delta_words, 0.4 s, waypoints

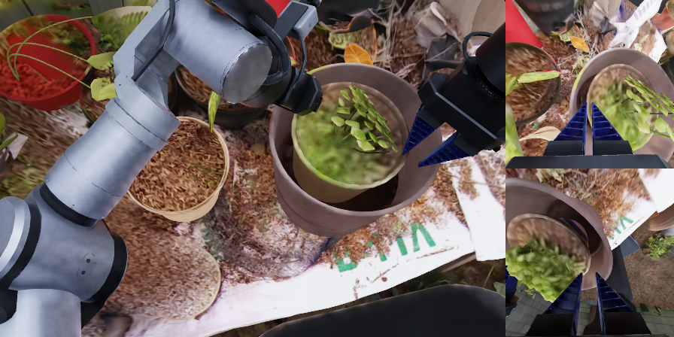R 236 535 265, -31 94 -10, 78 20 -59, 27. L 81 559 375, 48 81 35, 79 -22 -57, 11. Camera 807, 0 91 41, 100 0 0

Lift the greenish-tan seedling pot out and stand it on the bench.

R down 2 near 1 tipaway 0 open 1 L right 4 down 16 near 8 tipnear 1 cw 2 tipleft 1 open 15
